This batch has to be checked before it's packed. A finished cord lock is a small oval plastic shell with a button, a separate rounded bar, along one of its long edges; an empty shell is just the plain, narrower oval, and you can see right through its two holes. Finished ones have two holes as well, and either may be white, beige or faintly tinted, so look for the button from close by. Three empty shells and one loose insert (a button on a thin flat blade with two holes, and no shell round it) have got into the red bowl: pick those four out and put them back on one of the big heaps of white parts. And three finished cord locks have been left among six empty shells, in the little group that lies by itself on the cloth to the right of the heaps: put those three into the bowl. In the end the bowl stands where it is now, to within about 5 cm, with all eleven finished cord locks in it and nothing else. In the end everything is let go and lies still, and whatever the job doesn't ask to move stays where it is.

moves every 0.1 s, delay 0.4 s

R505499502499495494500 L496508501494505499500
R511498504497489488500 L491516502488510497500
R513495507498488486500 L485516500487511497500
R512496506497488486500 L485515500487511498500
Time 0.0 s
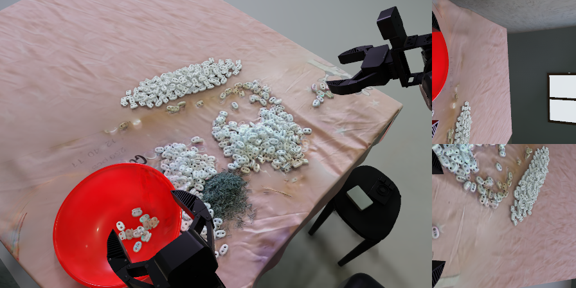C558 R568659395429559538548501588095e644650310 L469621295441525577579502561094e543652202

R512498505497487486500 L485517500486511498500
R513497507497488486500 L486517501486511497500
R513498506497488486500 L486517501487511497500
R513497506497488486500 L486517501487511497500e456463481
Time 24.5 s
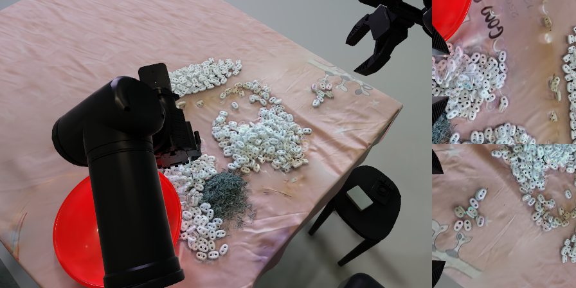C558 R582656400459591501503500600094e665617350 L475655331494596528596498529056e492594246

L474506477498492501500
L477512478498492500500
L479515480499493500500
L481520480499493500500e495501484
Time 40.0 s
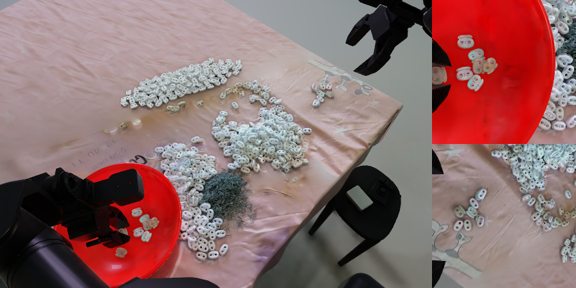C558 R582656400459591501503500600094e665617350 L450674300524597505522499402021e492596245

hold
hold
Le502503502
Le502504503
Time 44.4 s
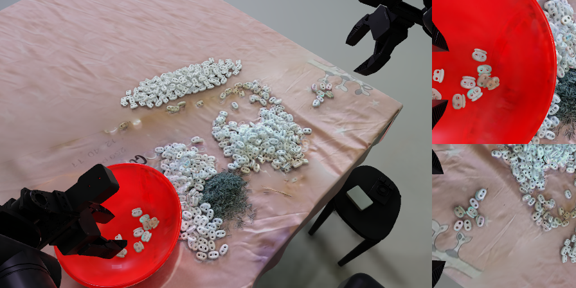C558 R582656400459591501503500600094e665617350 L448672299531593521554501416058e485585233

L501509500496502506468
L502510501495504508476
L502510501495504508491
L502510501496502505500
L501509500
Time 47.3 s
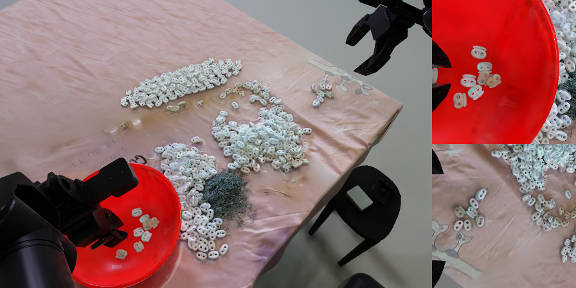C558 R582656400459591501503500600094e665617350 L448672300521597512550500414018e485576233

L508491509500498499500
L515483518501497499500
L519479524502497499500
L520479524502496499500
L520479523501496499500
L520479524501497499500
L520482525502497500500
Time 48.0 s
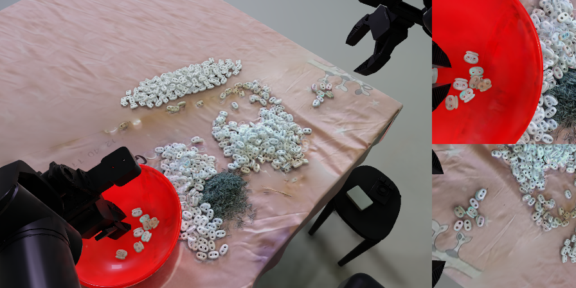C558 R582656400459591501503500600094e665617350 L452666305521597514555500416018e486571234

L521484525502496500500
L523487526501496499500
L523490527501495499500e504499509
R498508500500508501463 L523496527502495499500e503503509
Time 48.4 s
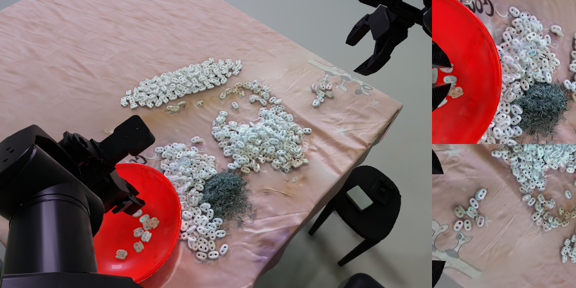C558 R582656400459591501503500600094e665617350 L460658314521596518560502420018e487565236

R496515499501516502463 L526500528502495498500
R493520495500518503468 L525505527501495498500
R493520494500518503484 L525506527502495499500
R494520495500518503500 L521514524502494499500
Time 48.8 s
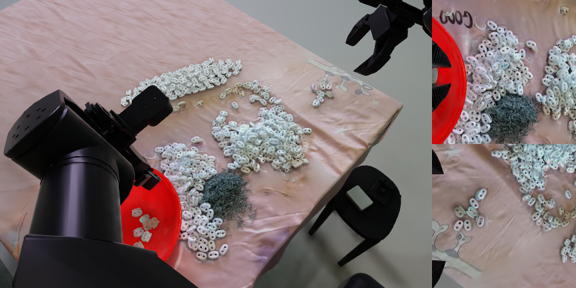C558 R582656401459591504508499600090e663619349 L468653325521595522567503425018e489563240

R493525492499520503500e451551458 L521520522501494498500
R493526492499521503500e451543457 L516525516501494498500
R494523493499519503500e457533461 L512523512501495499500e500521507
R495519493498514503500 L509521508500496499500e500520504
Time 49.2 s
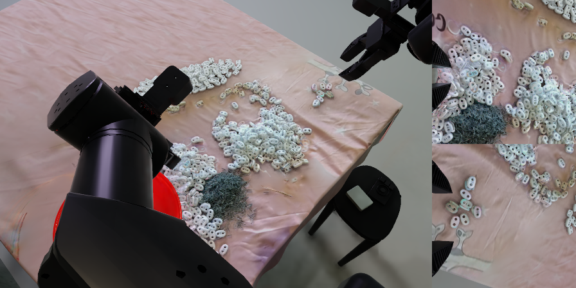C558 R580662401458589517532497595058e654631342 L477655336521594527573504432018e491565245

R500509498499507501500 L507512506
R500507498499505501500 L504510504500498499500
R500506500500507501500 L504511505501498500500
R498508498500506501500 L506512504
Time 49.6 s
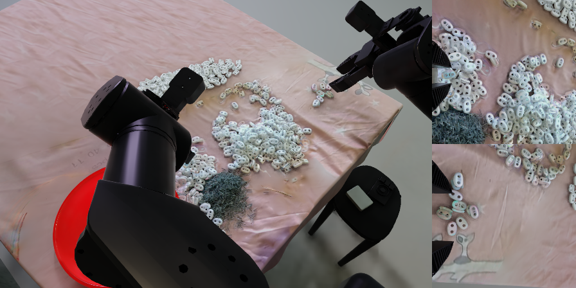C558 R578670399460587527554499584058e639643329 L482664342520593530578503437018e493570249

R499506499500505501500 L506510502500499499500
R499504499500504501500e484505486 L504508503
R500504499500504500500e483505485 L503508502500498500500
R499504499499504501500 L504508503
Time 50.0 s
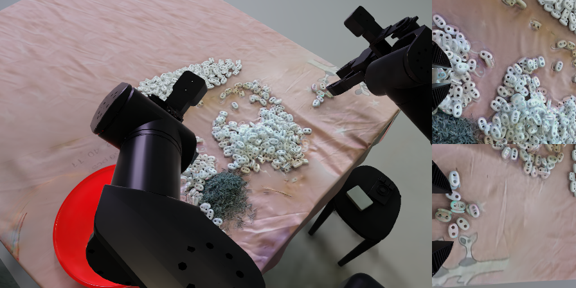C558 R577673399461587530560499580058e633646324 L483667343520593531579503439018e493574250

R499503500500503501500 L505508502
R500503501500503501500 L504507502500499500500e499510500
R499502499e490501492 L502503501500499500514e498508498
R500501500e491501493 L503502500500500499512
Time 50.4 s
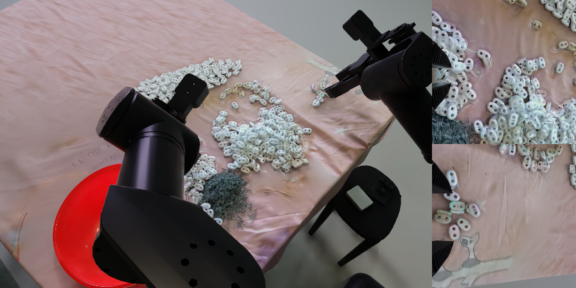C558 R577674398462587532564499577058e628648319 L484669344520593532581503441018e493575251

L502502500500501499509
L501502500
L501502499
hold
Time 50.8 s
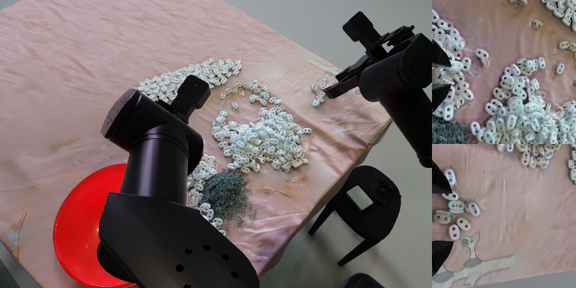C558 R577675398463586534567500575058e626648317 L484671345519593532581503442024e493577251

hold
hold
hold
L496488495501497500500
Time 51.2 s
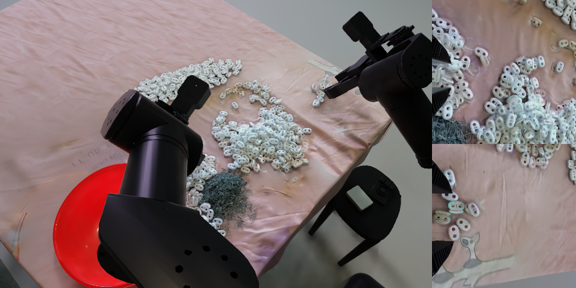C558 R577675398463586534567500574058e625648316 L485671345520593532581503441029e493577250

L493475489501495499500
L491466488502495499500
L492466489502495500500
L492469487502495499500
L491469485502495499500
L487476480502495499540
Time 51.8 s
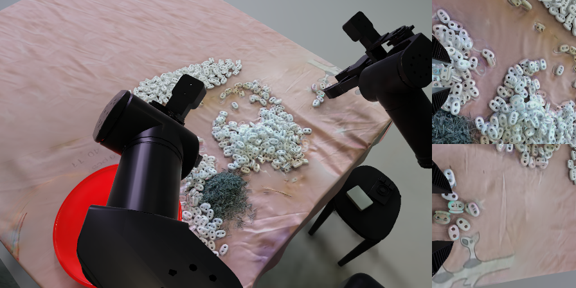C558 R577675398463586534567500574058e625648316 L482664341519592534584502446029e490573245

L486480477502495500540e490496468
Re495500496 L484489473501495500531e490501467
Re495500496 L487494473502497499513
L485499471501497499500
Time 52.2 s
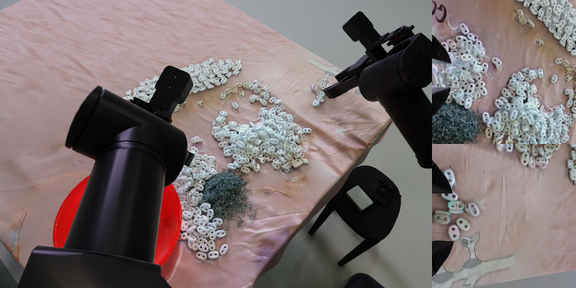C558 R577675398463586534567500574058e625648316 L478653334518591538588502453039e487567235

L483499471501496499500
L484499471501496499500
L484499471501496499500
L485499472502497499500
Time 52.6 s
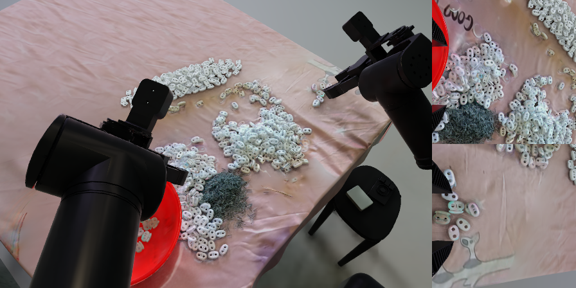C558 R577675399463586534567500574058e624649315 L471650322516590540591502459069e483567222

L484500471502497499500e499508469
L484500470501496499500
L486500471501496499500
R500503500500504500469 L486500472501496499500
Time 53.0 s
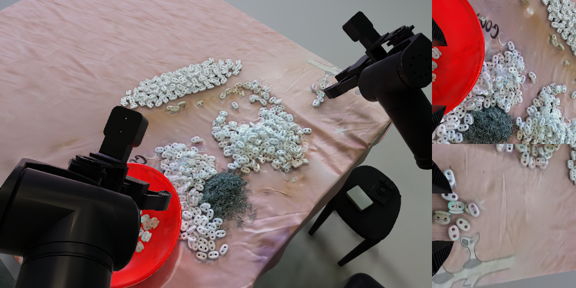C558 R577675398462586533567500574058e624649315 L465650312515589542593502463069e482568211

R500506501500509500469 L484499471501496499500
R499507501500511500476 L484499471501497499500
R499507501500510500491 L484499471501496499500
R499508500499506500500 L485500474501496499500
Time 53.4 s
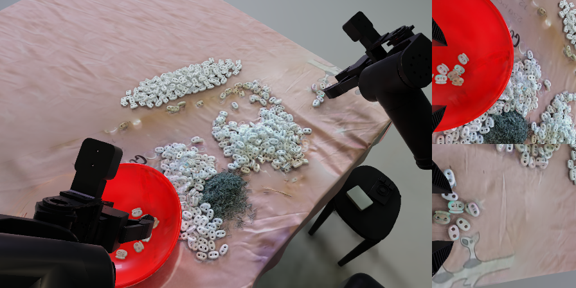C558 R577675399464586535568500573051e622648315 L457650298513588545595501470069e483570198

R498508499 L488499479e505509482
R499507499 L490499483501498500500e504508485
R500504499 L495500491
R500503499 L497501492
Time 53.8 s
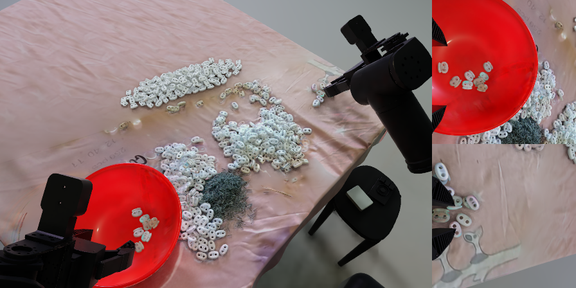C558 R577678399468587539577500564027e618648313 L451651288512588547597500474069e484572190

R500504499 L496500492500499500500
R500504498 L495500490
R501503498 L496499493501499500500
R501503498 L497499494
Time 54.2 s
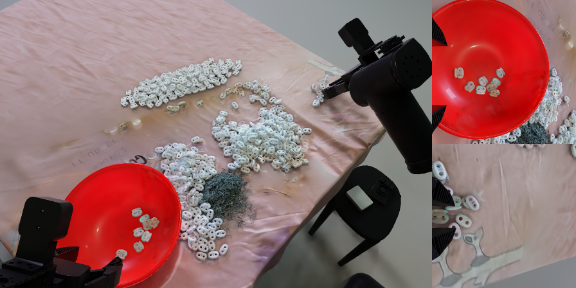C558 R577680400468587539577500563027e618648313 L447650281511587548597501477069e486574184

R501503498 L497500495
R501504498 L497499495500499499500
R501505498 L497499495
R501505498 L497499496
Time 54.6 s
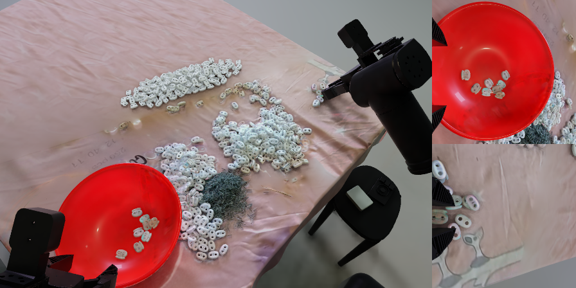C558 R577681400468586539577500563027e619648313 L446651278510587549598501479069e487575182

R501505497 L498500498
R501505497 L499499499
R502505497
R502505497
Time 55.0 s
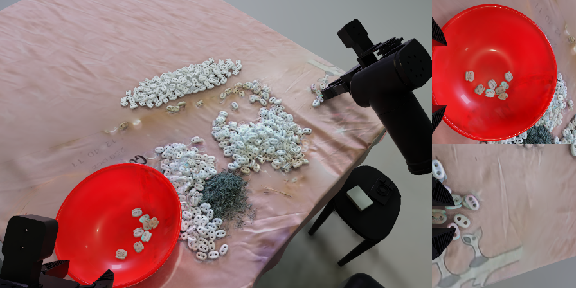C558 R577681400468586539577500563027e619648313 L445651276511587549598500479069e487575181

R501505497
R501505497
R502505497
R502505497
R501505497
R501505497
R502505497
R502505497
R502505497
R502504497
R501502497
R501502497499500500484
R501502498500500500484
R502503498500500500488
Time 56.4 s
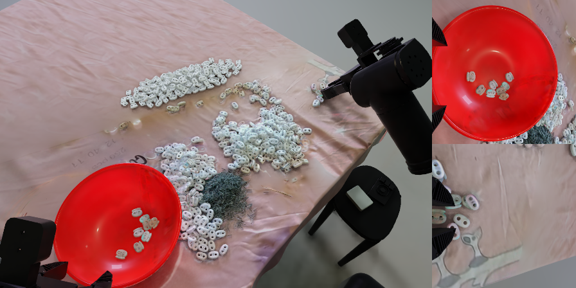C558 R576681400468586539577500563027e619648313 L444650276511587549598500479069e487575181

R502503498500500499494
R501503498499500499494
R501503498499501499494
R501498499499501500504
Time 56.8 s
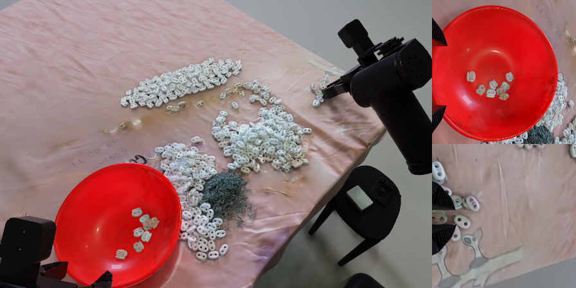C558 R576681400468586539577500564018e619649312 L444650276511587549598500479069e487575181

R501493499
R500481500
R498470502
R497480503
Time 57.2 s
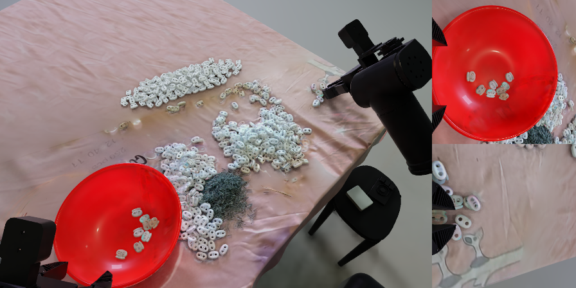C558 R577681399468586539577500564018e619648313 L444650276511587549598500479069e487575181

R499493503
R500498501
R500498501
R500498501
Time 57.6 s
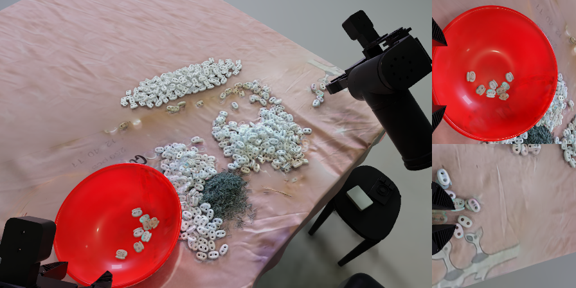C558 R577673399469587538578500563018e617647315 L444650276511587549598500479069e487575181

R500498501
R500498501
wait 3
R490492492502493502500
R480485483503487505500
R475483477503484506500
R476483476503484505500
R476485476503484505500
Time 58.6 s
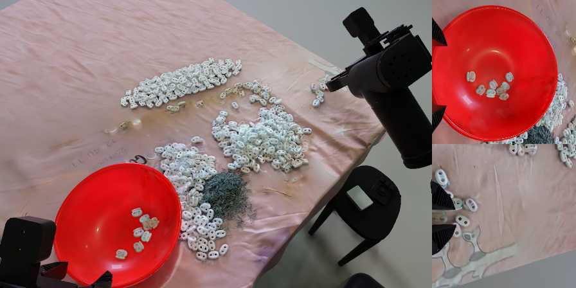C558 R576671398466586538575500566018e617648314 L444650276511587549598500479069e487575181

R475486476502484505500
R474488476502486504500
R474490476502487504500
R473492475501488503500e510500506
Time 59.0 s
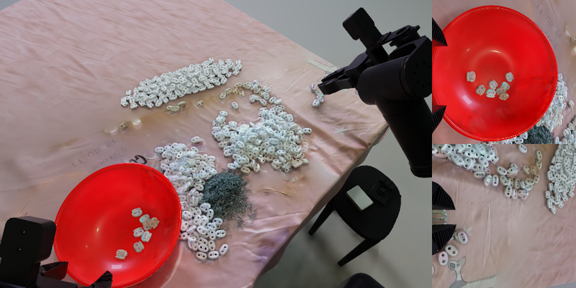C558 R565665389451580533558503581018e620649311 L444650276511587549598500479069e487575181

R474494475501490502500e508499510
R472495475501490501500
R471495475501491502500
R471496475501491502500
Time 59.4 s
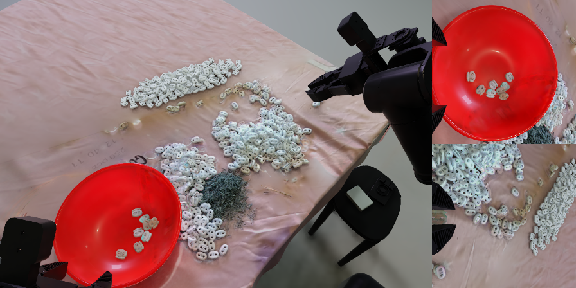C558 R555660380440577524542504590018e622650309 L444650276511587549598500479069e487575181

R472496474501490502500e499498506
R472496475501490502500e500497511
R473495476501491501500
R471495474501491502500
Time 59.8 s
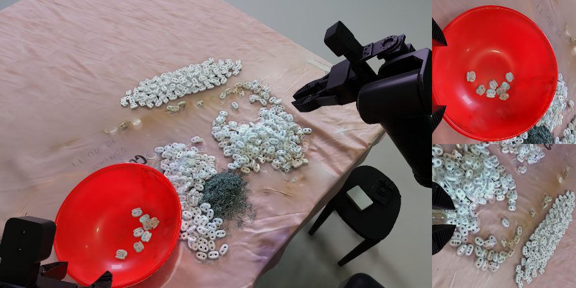C558 R544659370436575517530504595018e622650310 L444650276511587549598500479069e487575181

R471497475501491502500
R472497475500491501500e494497507
R472497475500491501500e495496511
R473496476502491502500
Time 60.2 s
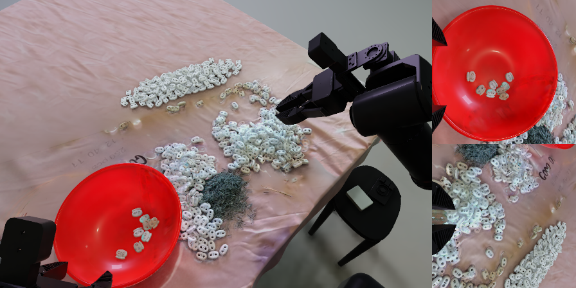C558 R533657360432573510518503598018e620649312 L444650276511587549598500479069e487575181

R472497475501491502500
R472497474500491502500e489496502
R472497475501491502500e490495506
R474496477502491501500
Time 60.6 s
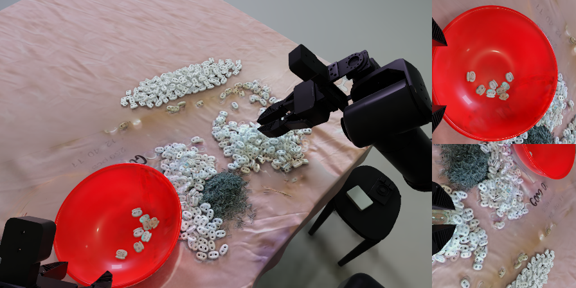C558 R522656350430571502505503600018e616648312 L444650276511587549598500479069e487575181

R473496475501490501500
R472497475501490502500
R473497476501491502500
R473497476501491502500
